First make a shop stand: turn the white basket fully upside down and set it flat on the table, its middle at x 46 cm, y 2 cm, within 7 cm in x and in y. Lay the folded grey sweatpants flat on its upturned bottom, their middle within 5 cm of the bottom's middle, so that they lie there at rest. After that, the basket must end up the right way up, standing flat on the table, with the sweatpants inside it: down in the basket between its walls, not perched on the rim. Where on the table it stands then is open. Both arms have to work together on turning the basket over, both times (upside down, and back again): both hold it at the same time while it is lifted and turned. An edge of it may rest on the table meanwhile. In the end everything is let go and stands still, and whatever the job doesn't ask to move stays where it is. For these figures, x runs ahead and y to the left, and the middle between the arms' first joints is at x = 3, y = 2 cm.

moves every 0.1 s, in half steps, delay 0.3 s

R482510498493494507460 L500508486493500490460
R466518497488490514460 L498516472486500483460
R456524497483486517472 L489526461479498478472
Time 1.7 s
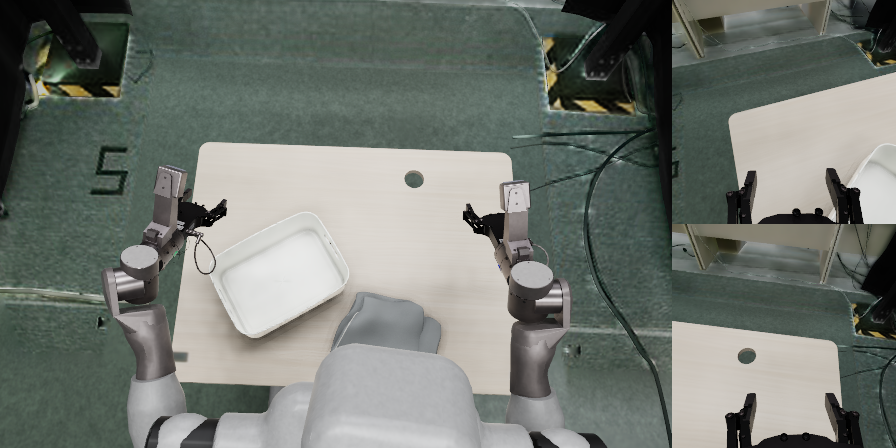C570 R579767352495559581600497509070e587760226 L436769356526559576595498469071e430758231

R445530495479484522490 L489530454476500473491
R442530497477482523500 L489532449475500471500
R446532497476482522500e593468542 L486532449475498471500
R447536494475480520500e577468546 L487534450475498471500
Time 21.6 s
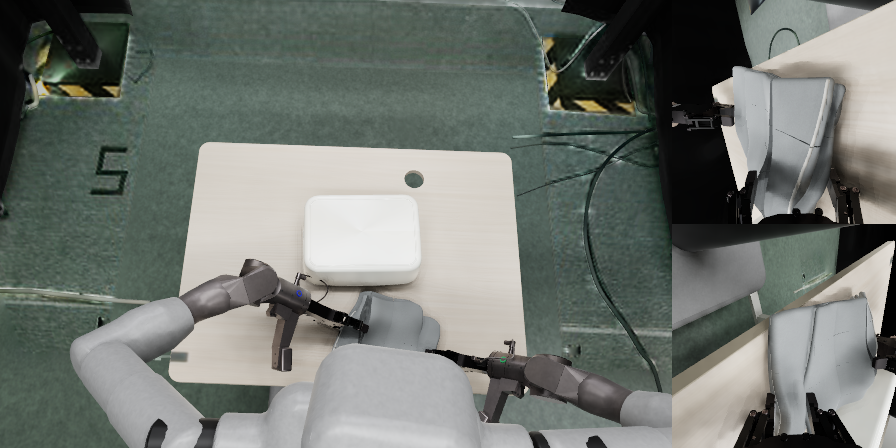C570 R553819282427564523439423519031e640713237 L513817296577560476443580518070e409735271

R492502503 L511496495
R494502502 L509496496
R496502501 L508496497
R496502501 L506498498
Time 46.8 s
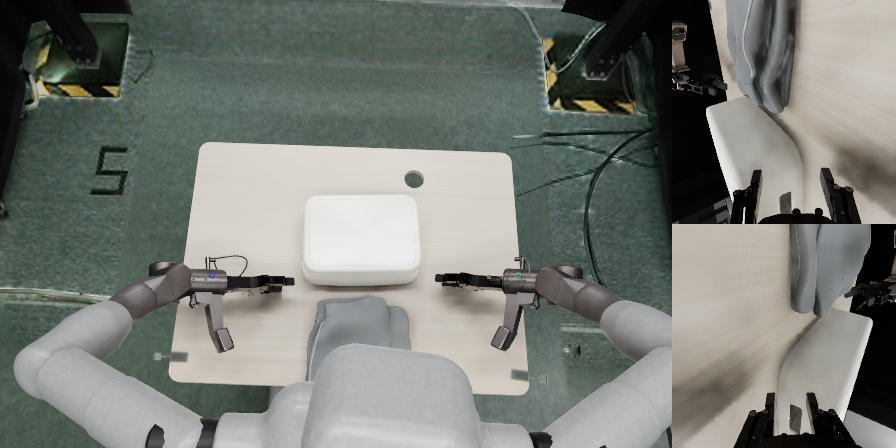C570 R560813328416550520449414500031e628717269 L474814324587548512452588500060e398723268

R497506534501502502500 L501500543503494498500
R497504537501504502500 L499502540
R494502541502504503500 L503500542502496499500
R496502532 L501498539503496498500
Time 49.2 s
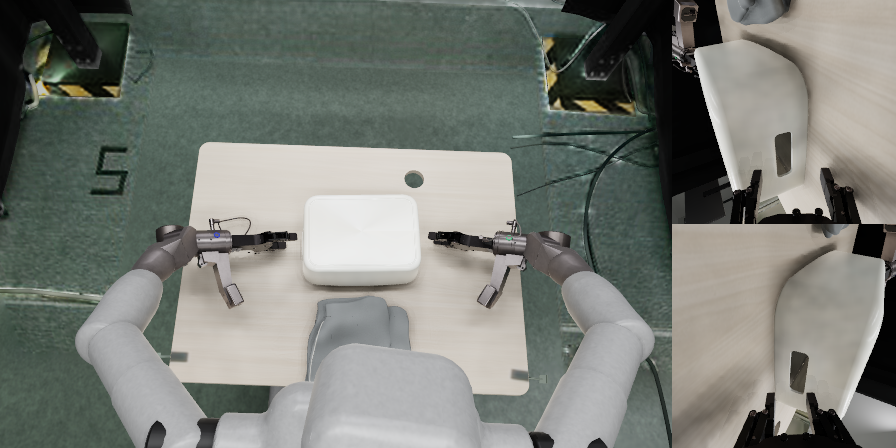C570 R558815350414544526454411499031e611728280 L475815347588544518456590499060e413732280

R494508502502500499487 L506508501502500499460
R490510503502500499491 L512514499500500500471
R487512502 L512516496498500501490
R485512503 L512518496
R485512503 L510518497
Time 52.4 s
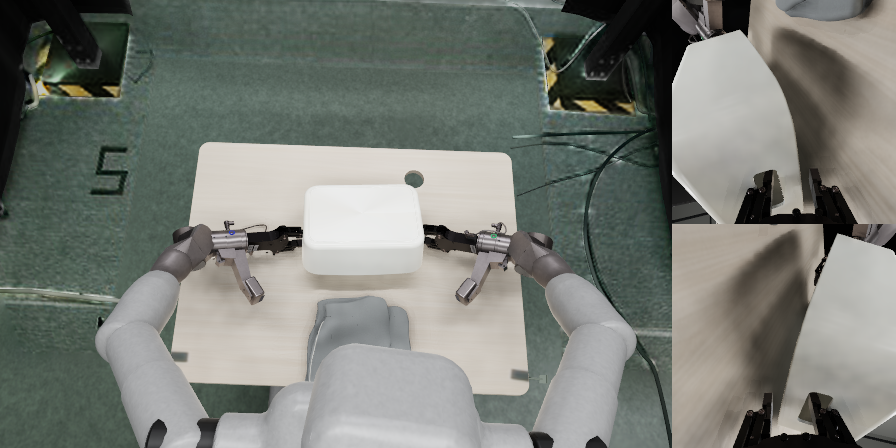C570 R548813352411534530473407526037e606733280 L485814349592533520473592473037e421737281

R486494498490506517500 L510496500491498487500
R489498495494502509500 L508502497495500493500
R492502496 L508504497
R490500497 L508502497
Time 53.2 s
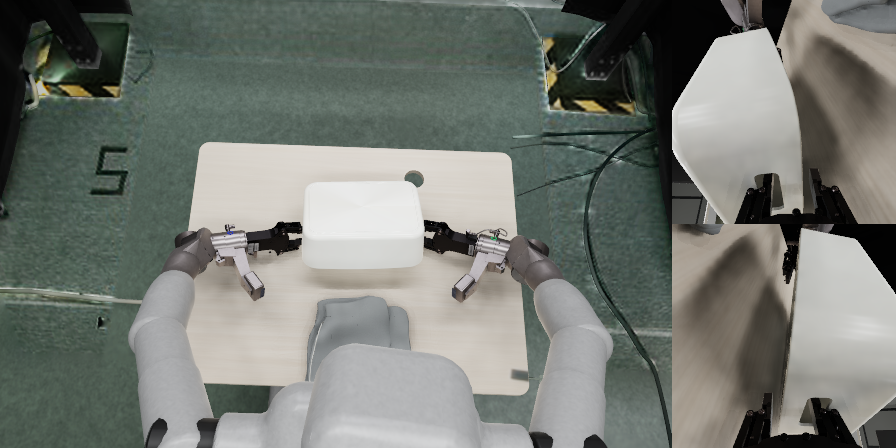C570 R546811353409524534489407536037e600737280 L486812350595523522486592463037e430740283

R492500496 L506498498
R492500496 L508500497
R492500496 L506498498
R489500495 L506498498
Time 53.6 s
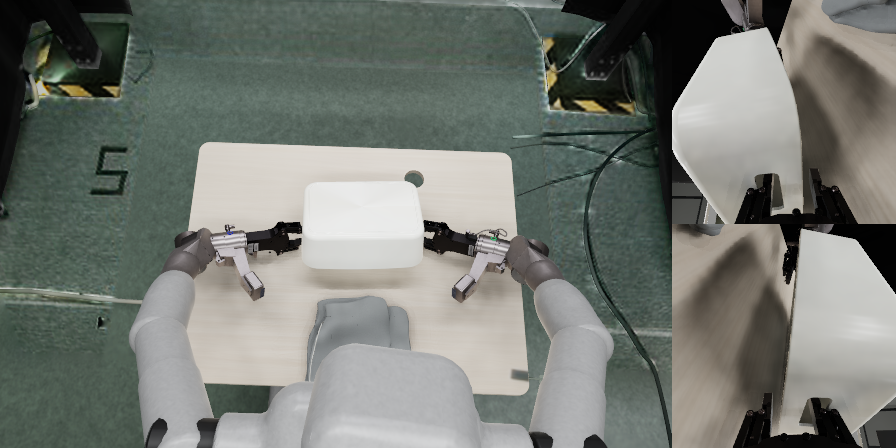C570 R547811353409524534489408536037e600737280 L486812350595523521486592463037e430741284

R491500494 L506498498
R492500496 L506498498
R492500496 L506496498
R492500496 L506496498
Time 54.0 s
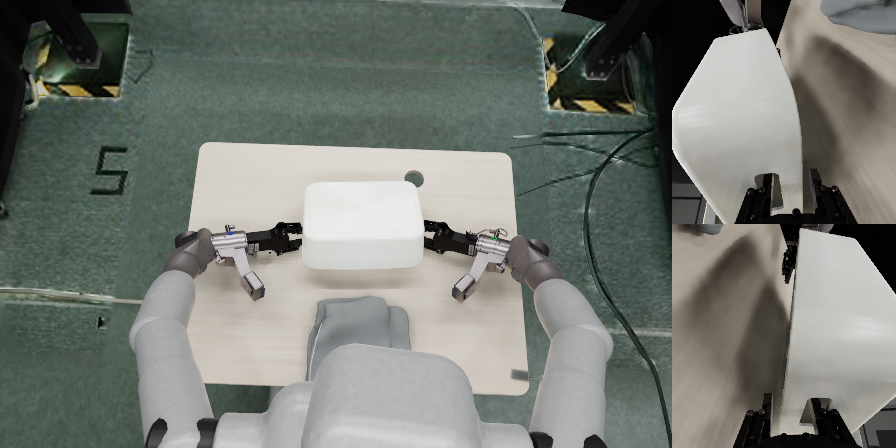C570 R547811353409524534489408537037e600737280 L486813350595524521485592463037e430740283

R489500495 L504496499
R489500495 L506498501
R491500494 L506498501
R492500496 L506500498
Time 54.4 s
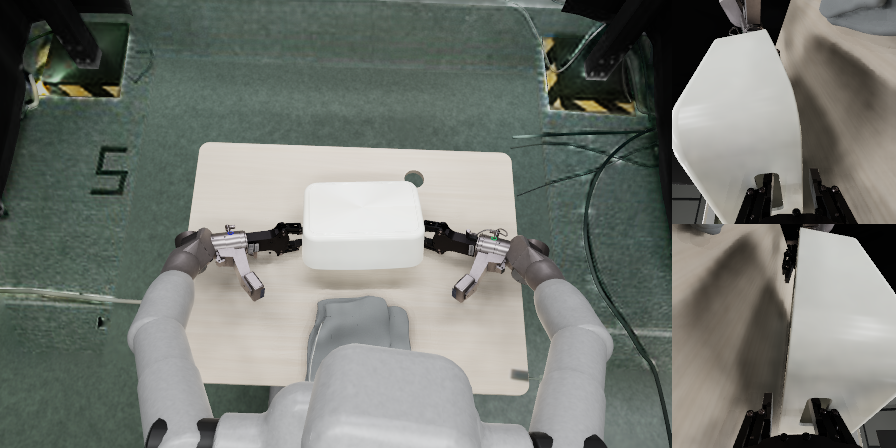C570 R547811353409524534489408537037e600737280 L486812350595524521485592463037e430740283

R493500497 L508498497
R493500497 L508498497
R492500496 L506496498
R491500494 L504496499
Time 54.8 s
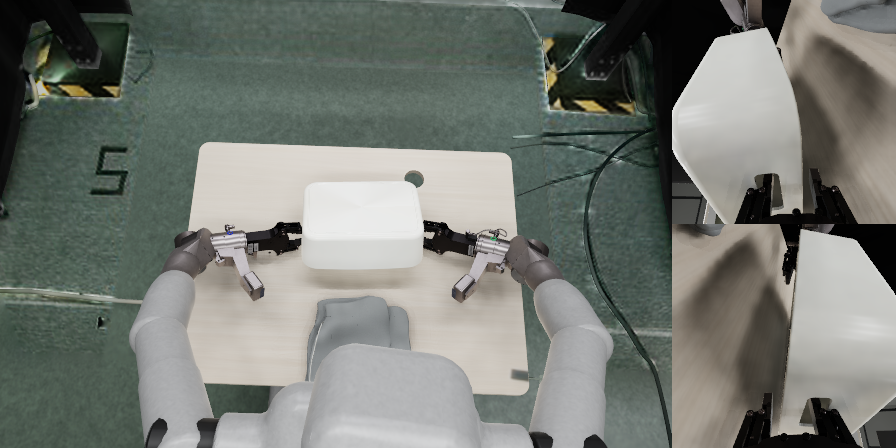C570 R547811353409524534489408537037e600737280 L486813350595524521485592463037e430740284

R491500494 L504498499
R491500494 L504498499
R492500496498498501473 L506500498500502500473
R492500496498498501473 L506500498500502500473
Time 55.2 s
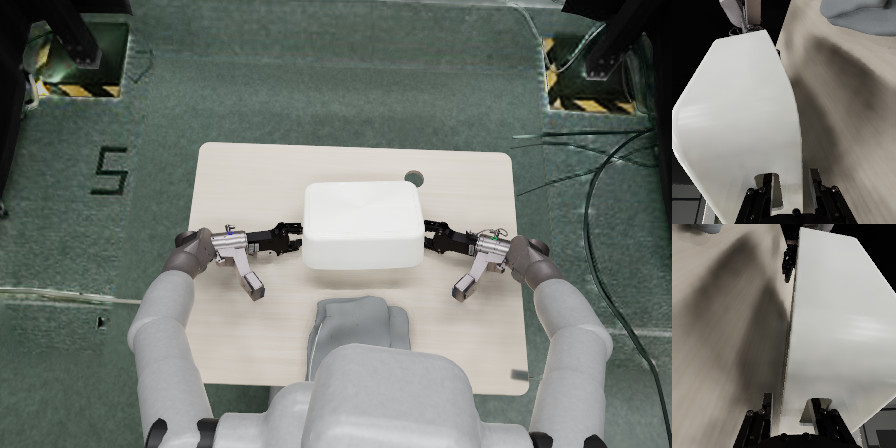C570 R546811353409524534489408536037e600737280 L486812350595523521486592463037e430740283

R495500496500500500482 L504500499500502500483
R496500498500500500490 L503498500500500500490
R499500498500500500490 L503498500500500500490
R496500498498498501490 L503496500499500498490
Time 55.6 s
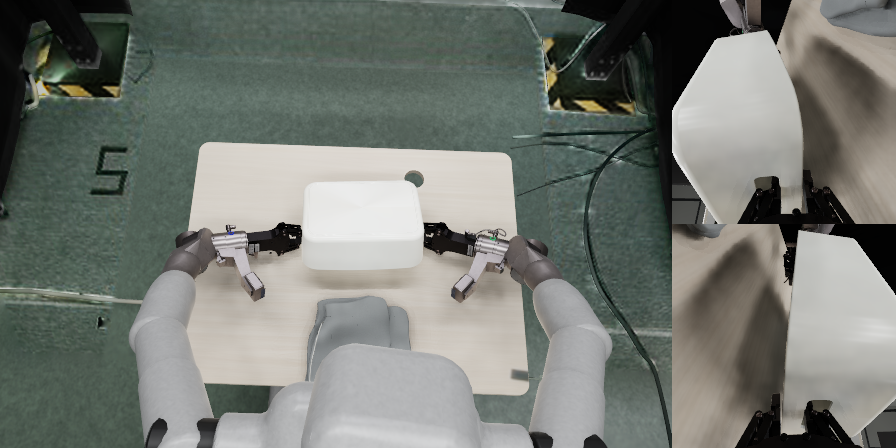C570 R546811353409524534489408537021e600737280 L487812349595523521485592463021e430740284

R496482498485502506490 L503480500485496496490
R497466500469508512490 L503464500471494494490
R497450500466508514490 L503450498467494489490
R497450500467508516490 L502450499467492489490
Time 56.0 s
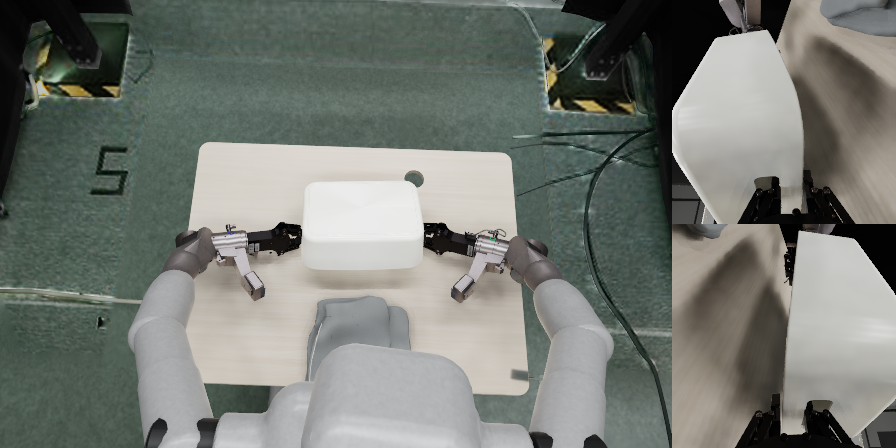C570 R546811353409525534490410542021e603736279 L487812350594525521486589458021e427740282

R498450501467508516490 L502454496467492491490
R500456500465508513490 L503460493467494494490
R503460500466508511490 L503466490467496494490
R504462502466508511490 L501468492467496494490
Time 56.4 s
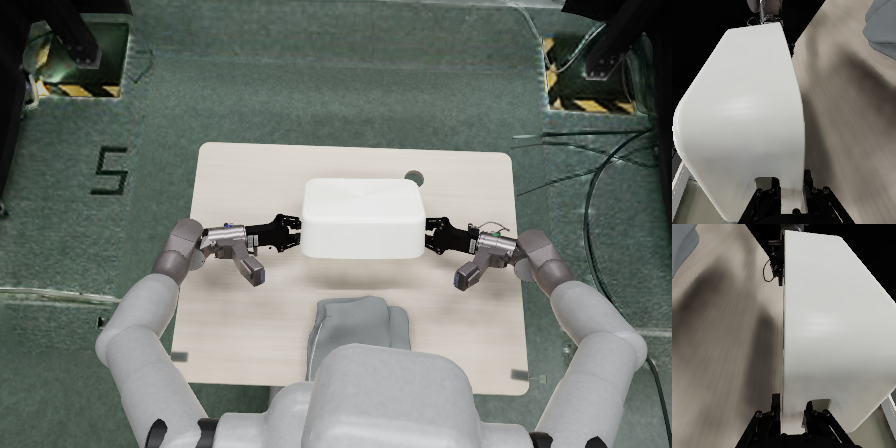C570 R545804352409525533501421562021e611731276 L487804351595524522494579438021e418737279

R504468502465508510490 L503470493465494495490
R504472502467508509490 L502472496465492495490
R506478501467510509490 L500476497465492495490
R504482499465510510490 L500478500464492494490
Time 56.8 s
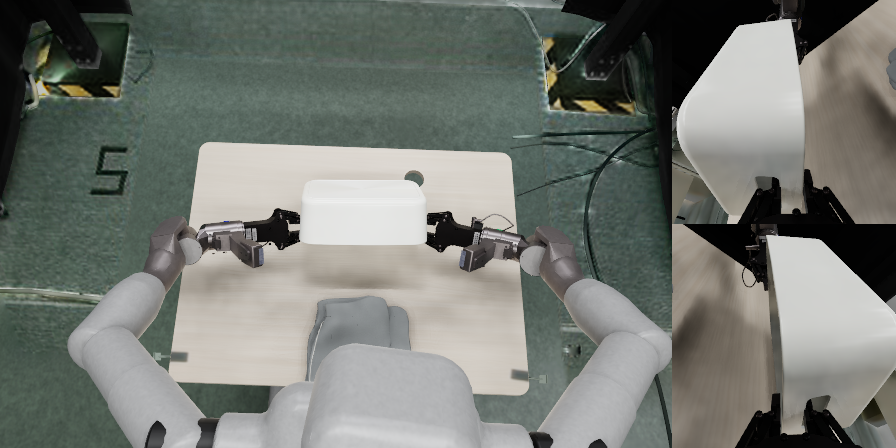C570 R545797352409526532512441580021e618725276 L487797350594525521502560420020e410731278

R504488499467508509490 L500482500465492493490
R504492499466508507490e511498487 L500484503467490494490
R504496499466510507490e511502485 L499488506465490495490
R506494501467512509490 L499488506467490494490
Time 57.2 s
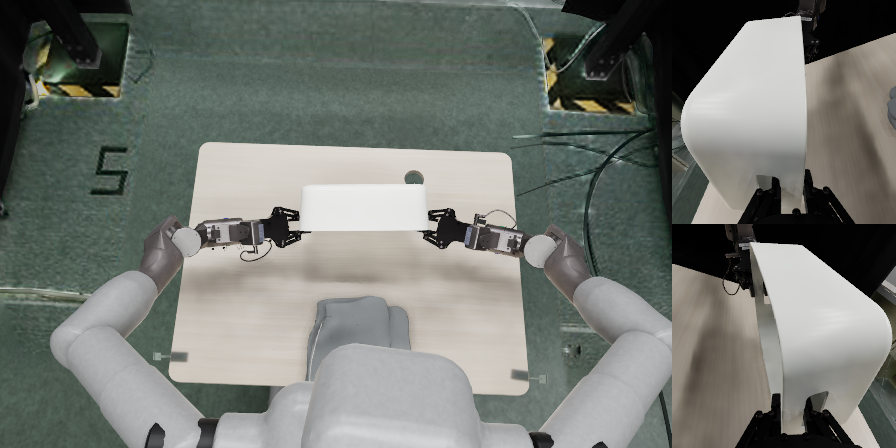C570 R546793352409528532521465591020e621721275 L487794350594528520510535407020e406726277

R506500498467510509490 L499490506467488494490
R506502498466508507490 L497492507467488494490
R504500499466510507490 L495486511467488494490
R506492501467510506490 L495482511467486494490
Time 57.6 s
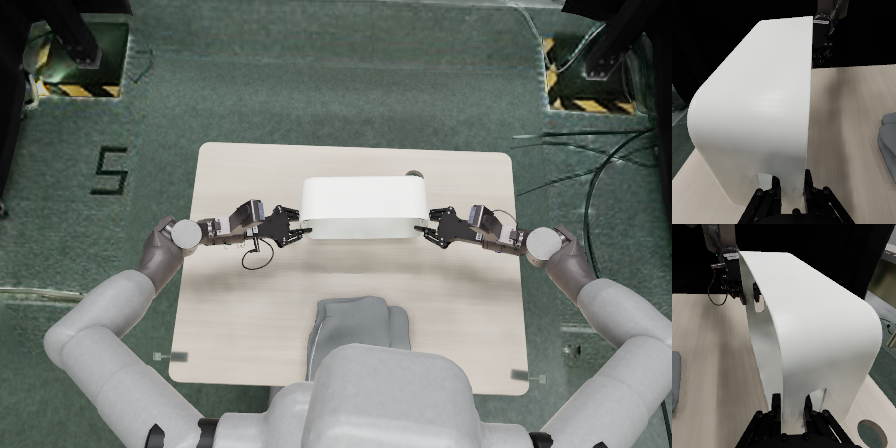C570 R546792352410530530530495595020e623720273 L488794350593531520519505402020e404724277

R506486501467510506490 L495474511468486496490e486494488
R507480503467512509490 L494472509468488496490e486494488
R507480503467512509490 L495472511465486493490
R507484500466510507490 L494480509465486495490
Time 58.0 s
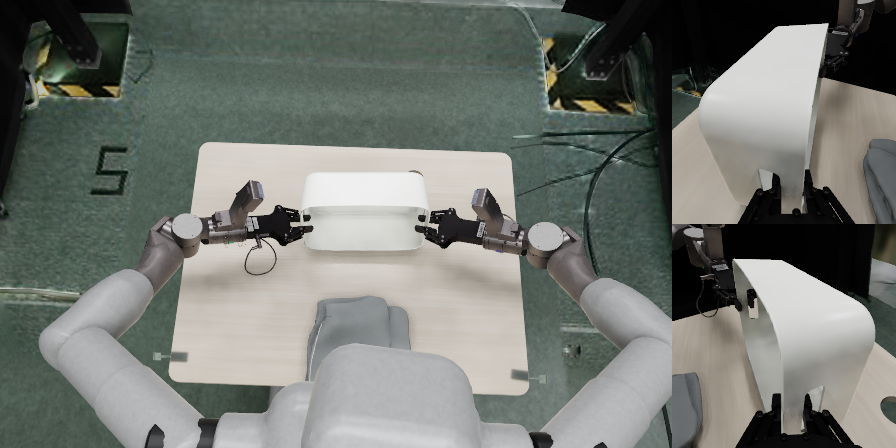C570 R546792351410533528536518592020e624719273 L488792350592533519527481405020e403723276

R507484503467512506490 L493484507466486497490
R506486505469512508490e507500490 L491486509468486496490
R506492505467514509490e503506490 L492492506467486494490
R506496505467516509490 L491496509467484494490
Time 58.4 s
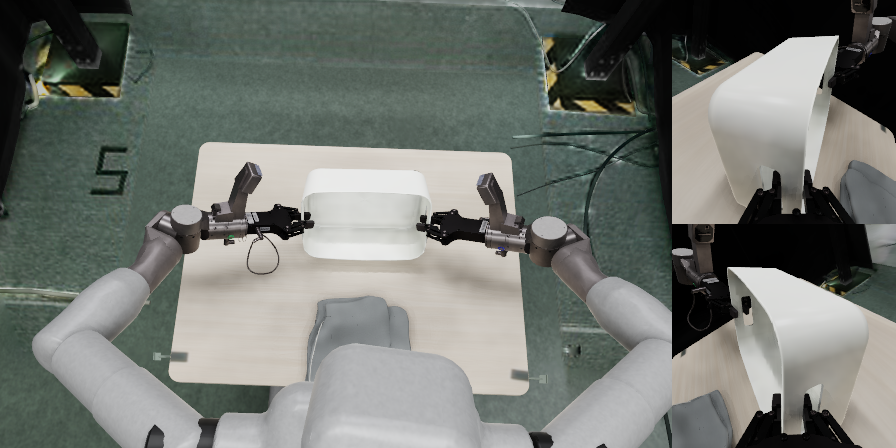C570 R547789350411536527542546578019e626717271 L489788352592535519535453419019e402722275

R507502503467514509490 L491502509468484496490
R508506504467514509490 L492504506467486494490
R507512507467516509490 L493512505465486495490
R509518509467516509490 L492516506467484494490
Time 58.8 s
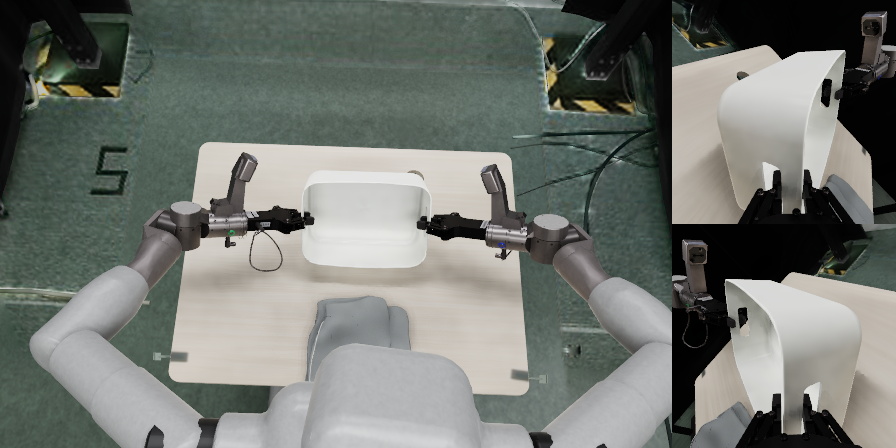C570 R547789350411537525545567559019e627717271 L489788352591536519540433438019e401721275

R509528509467516509490 L492526503465484493490e512524496
R509534509467516509490 L492534503465484493490e518530497
R509538509469516508490 L493538505467484491490
R509536509473514507490 L492534503471488494490
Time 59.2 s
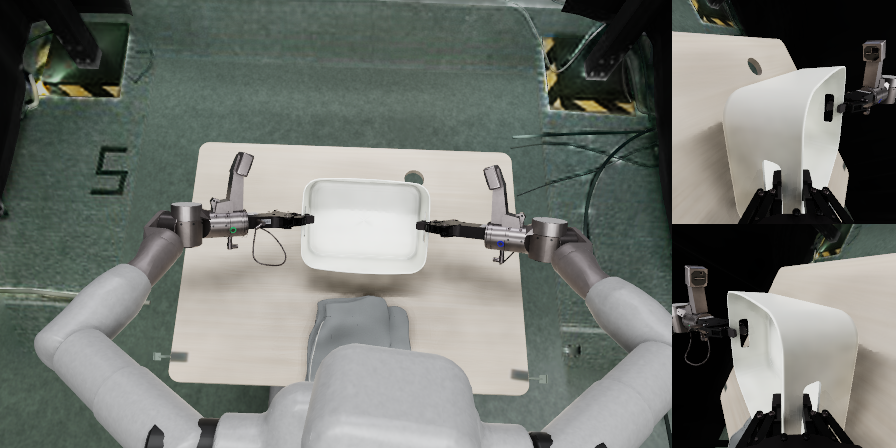C570 R547793350411537524544582535019e625719271 L488792353591538519542418461019e403723276

R507528507481512504490 L492526503478490496490
R509522509485510503490e489520498 L493520505485492496490
R510520507488508504490e489520498 L495516503488492496490
R510518507490508503490 L494514502488494496490
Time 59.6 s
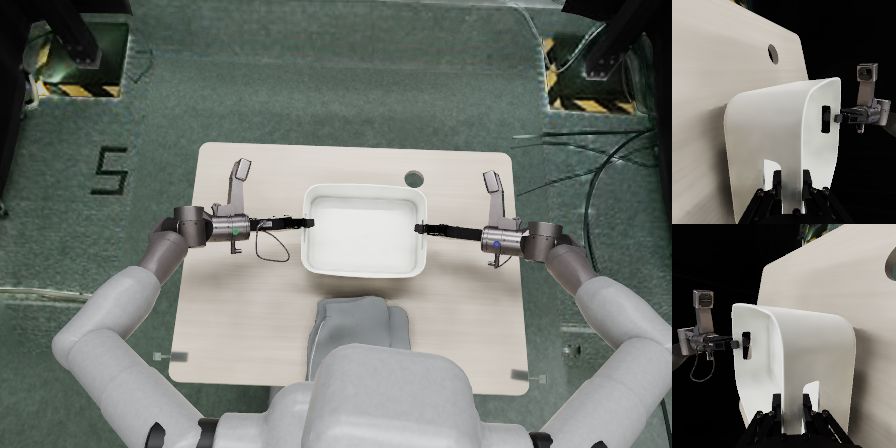C570 R547800350411538525542590514019e622723273 L488799353591538518541410483019e407728276

R507514507491506501490 L494512502490494497490
R509512509494506502490 L493510505492494496490
R510514507494506502490 L495510503492496496490
R510514507491506501490 L495510503490494497490
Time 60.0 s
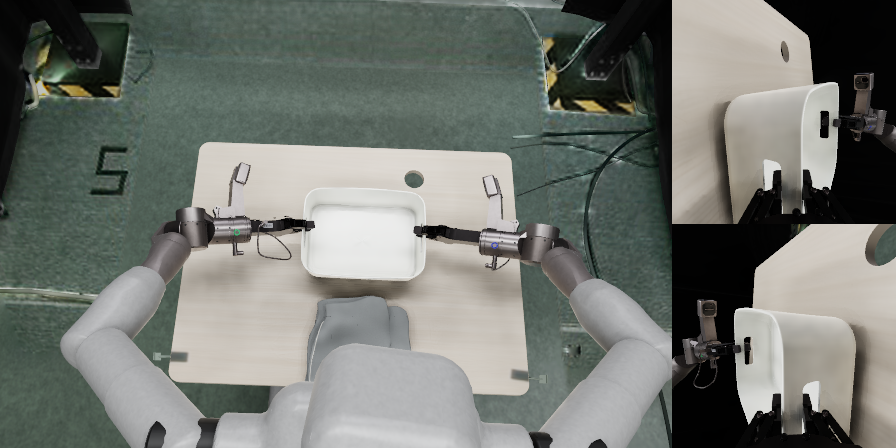C570 R547803350411538524540591505019e620726273 L488802353591538519540409492019e409730277

R510510507494504502490 L494506502493496497490
R507506507 L494502502
R508504504 L494500502
R508502504 L493500500
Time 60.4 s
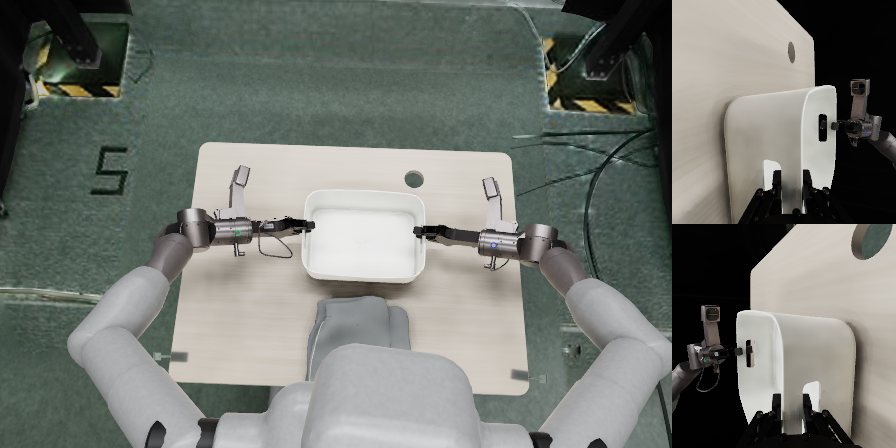C570 R547805350410537524538592499020e618727274 L488804353591537519539408498019e411731278

R508502504 L493500500
R508502504 L493500500
R508502504 L493500500
R508502504 L494500502
R508502504 L494500502
R507502503 L494500502
R510502503500502497514 L491500501501498502514
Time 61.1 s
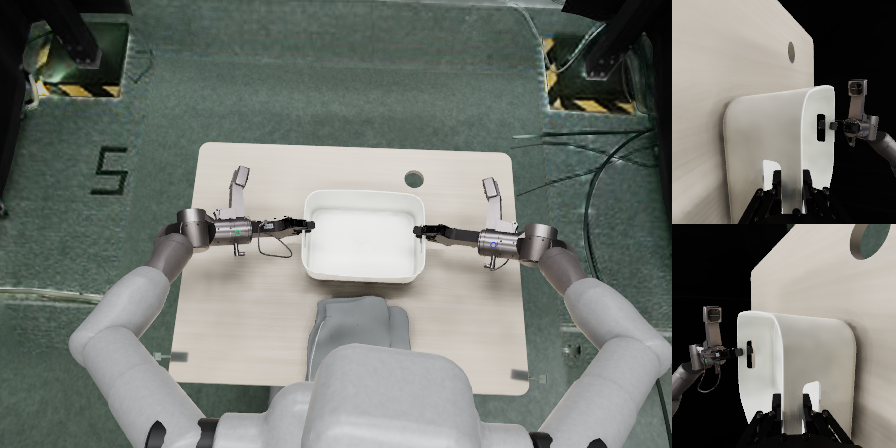C570 R547805350410537524538593499019e618727274 L488804353591537519538407498019e411731278

R513502501500502497513 L488500501501498502514
R524496495502502499510 L477496499500498500510
R527488490 L471488494
R534490471498498497500 L461488476500502503500
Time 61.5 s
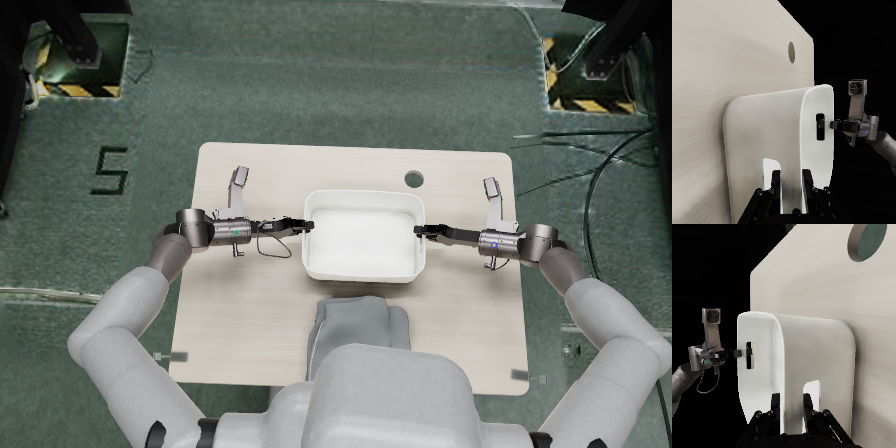C570 R549805351411538526539592499030e619727273 L487805353591538519539408498030e409730277

R534492454495496493500 L461488459499502506500
R524500437494496492500 L471496442496502508500
R515506428495496489500 L481500432496504508500
R507510427492494489500 L489500432496504508500
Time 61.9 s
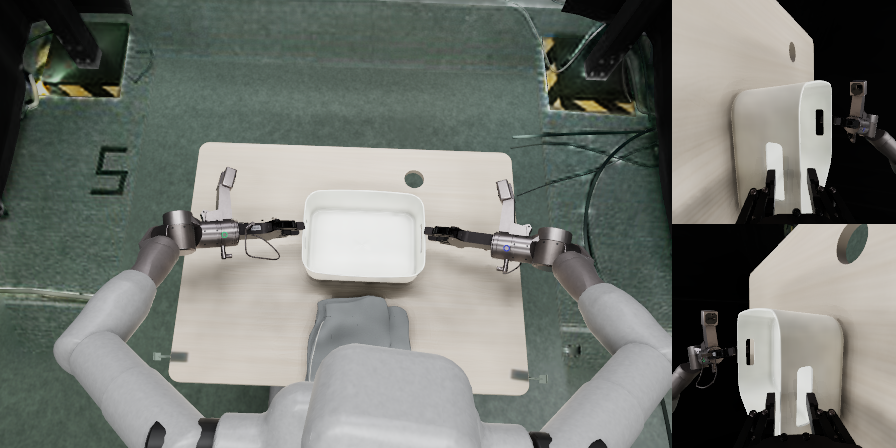C570 R555803346412539525540591498031e624724269 L480802349590539519540408498032e404727273

R503510424493494490500 L490500431496504508500
R499510422495496489500e528484453 L494502426496504508500
R501514418492496489500e527484452 L496504425494504509500e472482454
R493510421494496492500 L502506423495504506500e476486456
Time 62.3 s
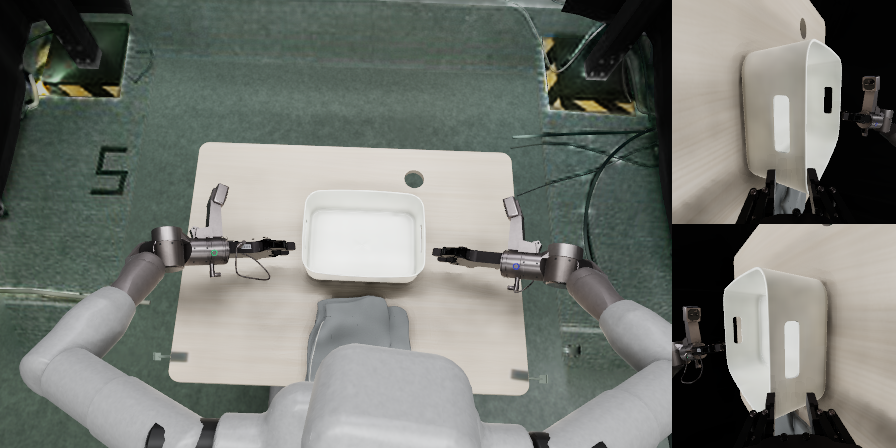C570 R558804333414547522548588496031e631719261 L476802336588545515546411500032e396722265

R487512423494496492500 L510504427496504505500
R482514419494496492500 L512506428496504508500
R487508448497496495500 L509502454
R486508446495496496500 L511504453497502502500
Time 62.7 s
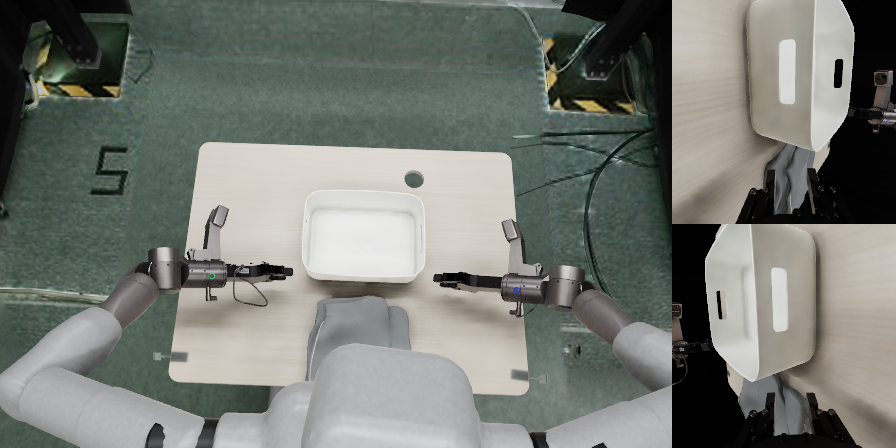C570 R558807318418554518554584494031e636715253 L476803321585551512551414502032e391718258

R484512436495496493500 L513508442498502504500
R481514421494496492500 L517510427496502505500
R487508448497498495500 L511506450
R488506455495498496500 L512504458497502502500
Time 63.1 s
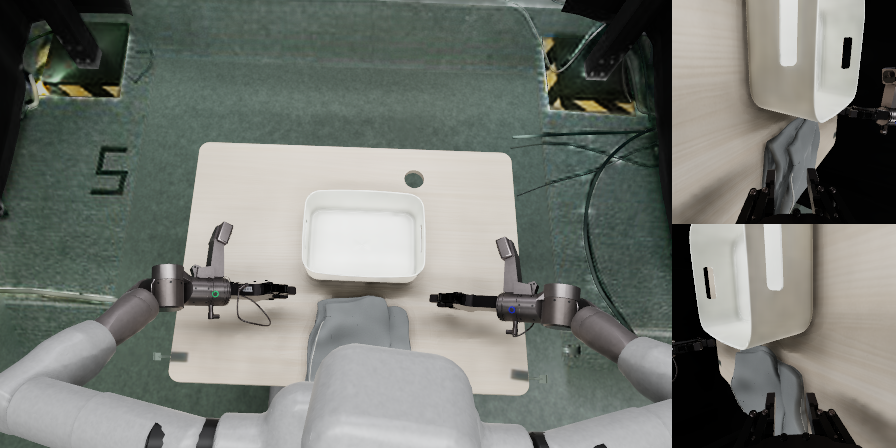C570 R556809307420558515558581493031e638712249 L478804311584554510554416502032e389715254

R488510455497498495500 L508504460498502504500
R486508453498496497500 L509504457
R489506461498496497500 L507504465498502504500
R492504469 L506504471
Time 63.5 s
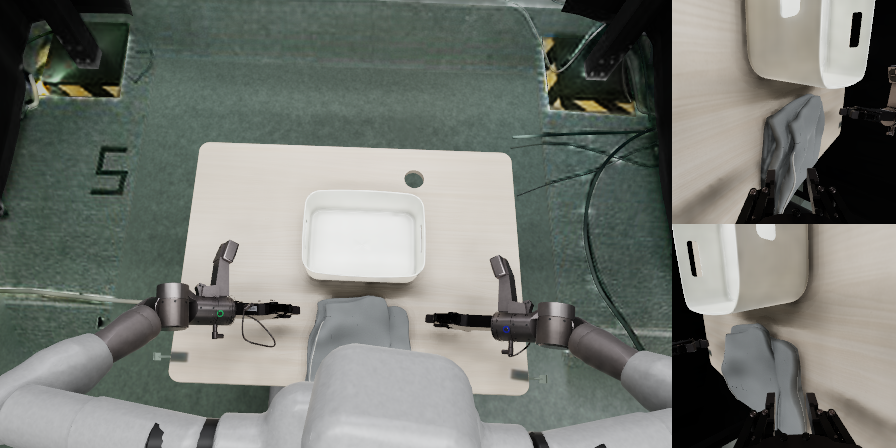C570 R554810299422561514561579492031e639711246 L480805303583556508556417503032e387713251

R493504473498498497500 L507502478
R495504479 L504504485
R494502485 L504502488
R496504483 L504502488498500501500
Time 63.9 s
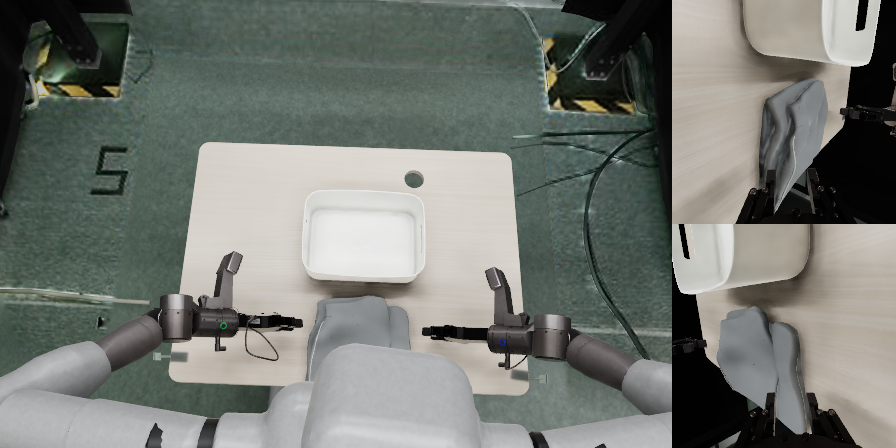C570 R552812292424563512563577492031e640710244 L481805296582557507557418503032e387711249

R494504482 L502504486
R493502480496500498500 L502502486498500501500
R493502480 L502502486
R495502486 L503502490
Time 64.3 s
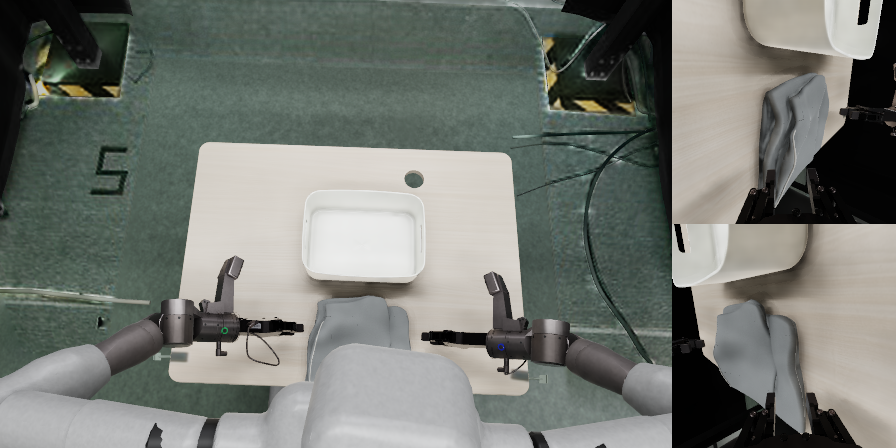C570 R552812290424564512563577492031e640709244 L482806294581558506558418503032e386710249

R497502492 L501502494
R498500494
R498500494
R497500495
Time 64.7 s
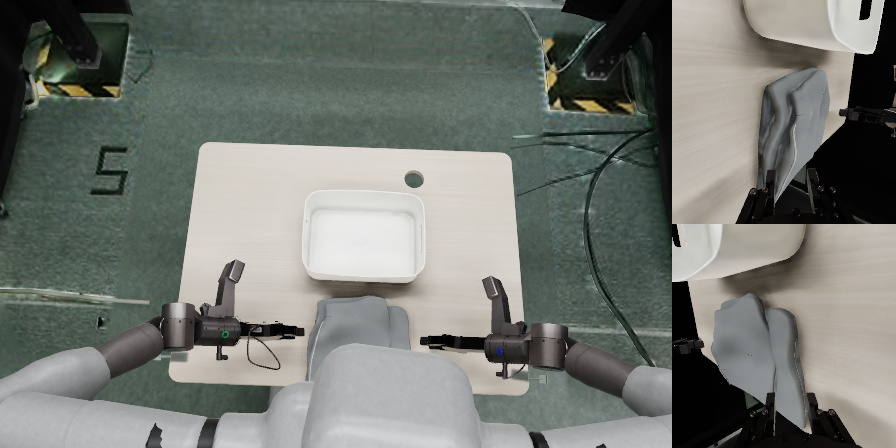C570 R551812288424564511564577491031e640709243 L482806293581558506558419504032e386710248

R497502495
R498502497
hold
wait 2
R490514503502494499500 L513514498500498503538
